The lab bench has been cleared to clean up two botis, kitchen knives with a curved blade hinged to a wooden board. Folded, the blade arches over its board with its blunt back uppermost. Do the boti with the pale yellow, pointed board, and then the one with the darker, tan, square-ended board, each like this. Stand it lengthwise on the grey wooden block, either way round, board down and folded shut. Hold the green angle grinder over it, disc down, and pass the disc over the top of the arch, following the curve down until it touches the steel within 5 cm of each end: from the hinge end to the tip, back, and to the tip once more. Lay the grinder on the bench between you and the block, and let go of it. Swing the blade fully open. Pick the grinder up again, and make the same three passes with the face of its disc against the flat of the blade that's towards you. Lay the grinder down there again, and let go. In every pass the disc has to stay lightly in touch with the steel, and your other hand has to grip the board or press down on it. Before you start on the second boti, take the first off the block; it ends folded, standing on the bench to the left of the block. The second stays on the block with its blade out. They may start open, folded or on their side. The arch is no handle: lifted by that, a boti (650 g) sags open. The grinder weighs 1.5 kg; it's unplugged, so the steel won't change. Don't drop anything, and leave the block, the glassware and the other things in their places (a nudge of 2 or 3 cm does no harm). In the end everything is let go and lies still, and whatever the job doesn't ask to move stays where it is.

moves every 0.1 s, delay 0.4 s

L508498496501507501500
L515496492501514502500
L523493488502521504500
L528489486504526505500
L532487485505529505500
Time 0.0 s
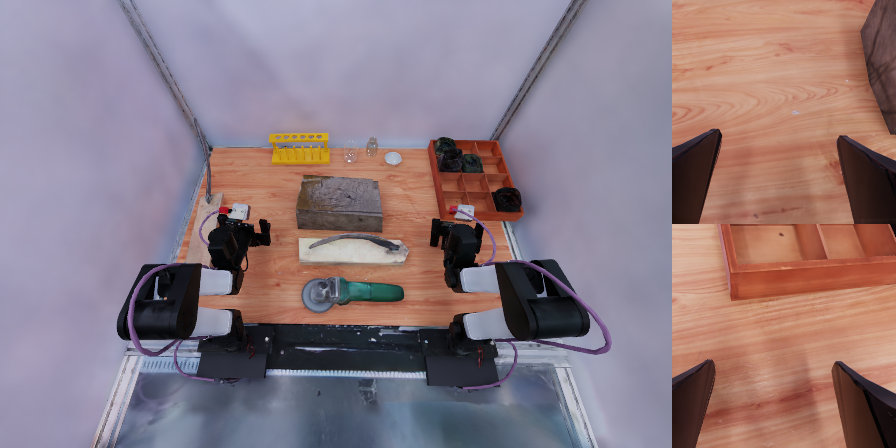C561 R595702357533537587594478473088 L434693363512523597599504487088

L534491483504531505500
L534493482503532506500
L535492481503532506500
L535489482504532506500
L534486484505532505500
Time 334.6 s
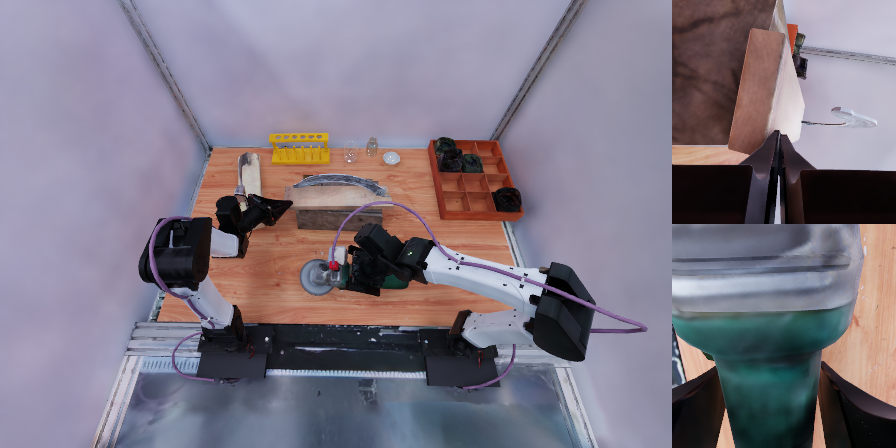C561 R515692313446583511509492599063 L462684375559520578513402516000

R497529481489494497490 L499529491487500502500
R497527481489494497490 L499529491487499502500
R498524481489494497490 L499529491487499502500
R498521481489494498490 L499529491487499502500
R498521482489494498490 L499529491487500502500
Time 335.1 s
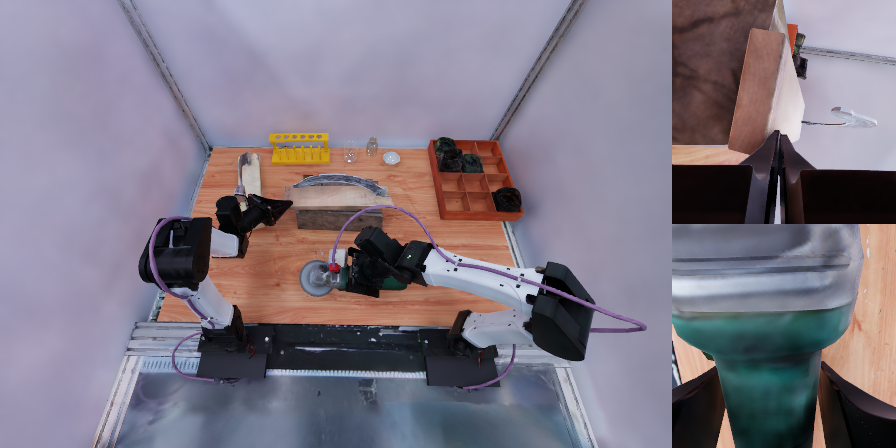C561 R515694313445583512508491599063 L462684375559520578513402516000

R498521481489494497490 L499529491487500502500
R499520481489494497490 L499529491487500502500
R500515483491495498490 L499529491487499502500
R501507487493496499490 L499529491487499502500
R499501492496497501490 L499529491487499502500
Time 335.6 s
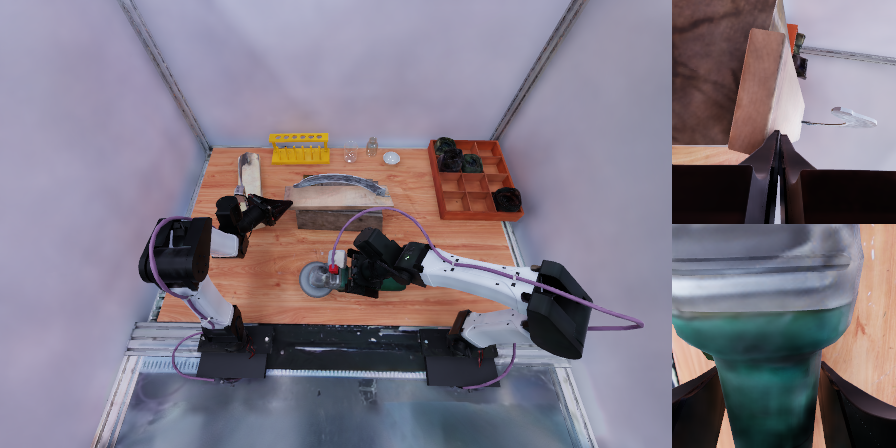C561 R514696313445583510508493599063 L462684375559520578513402516000

R498498496 L499529491487500502500
R499498498 L499529491487500502500
R500498499 L499529491487500502500
L499529491487500502500
L499529491487499502500
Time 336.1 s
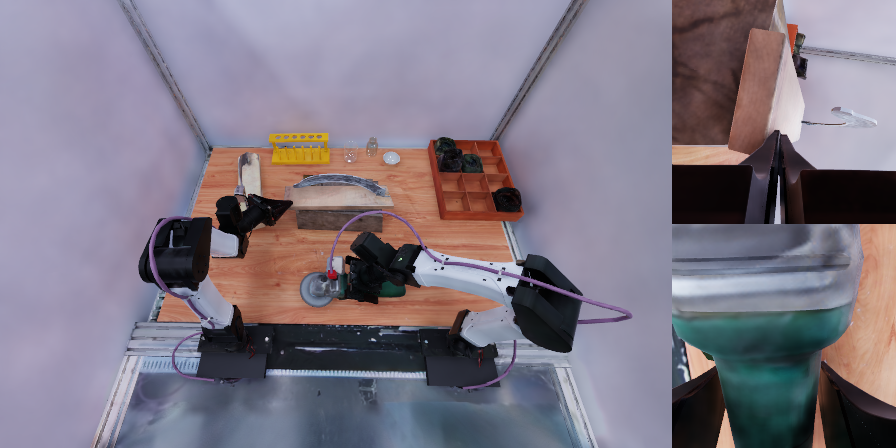C561 R514701309447585502504500600063 L462684375559520578513402516000

L499529491487499502500
R501503500 L499529491487499502500
R501507500 L499529491487500502500
R501511501 L499529491487500502500
R501515500 L499529491487500502500
R501519500 L499529491488500502500
R502521500 L499529491487499502500
R502520500 L499529491487499502500
R501517500 L499529491487499502500
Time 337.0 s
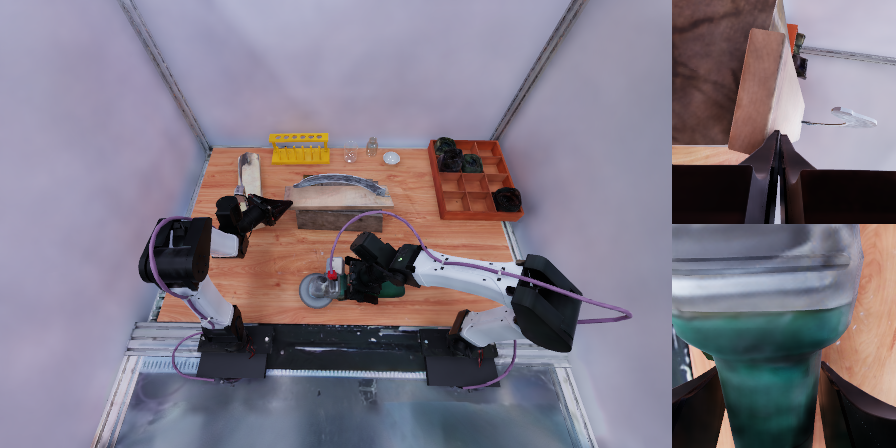C561 R514701308446584501502501600063 L462684375559520578513402516000

R500514501 L499529491487500502500
R500513501501501502490 L499529491487500502500
R500513501 L499529491487500502500
R501514500 L499529491487499502500
R502512500 L499529491488499502500
